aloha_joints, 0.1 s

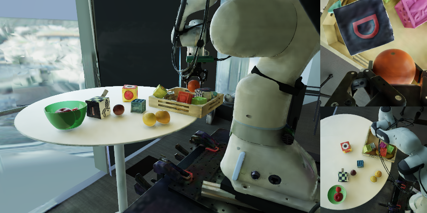R joints -39 38 -12 -97 11 132 -1, 440 -512 79, 0 1 -100, 80 60 0, 69. Camera -82 476 325, 58 -75 -31, -79 -61 0
[-0.673, 0.656, -0.217, -1.692, 0.189, 2.299, -0.019, 0.78]

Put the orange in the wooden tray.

[-0.673, 0.687, -0.210, -1.698, 0.197, 2.341, -0.020, 0.33]
